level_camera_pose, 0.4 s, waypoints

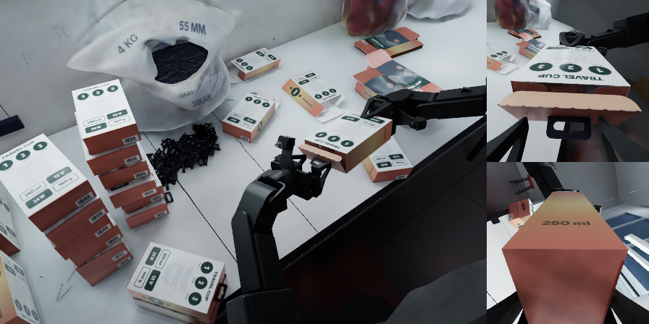R 307 577 620, -80 -6 -60, -15 -95 28, 55. L 160 568 490, 73 14 67, 67 -34 -66, 67. Camera 832, 0 75 66, 100 1 0
R577644405420494440485405528055 L540642373573514567567466434067

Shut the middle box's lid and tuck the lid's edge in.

R577644405420494440485405529049 L544639375574512566566468432067
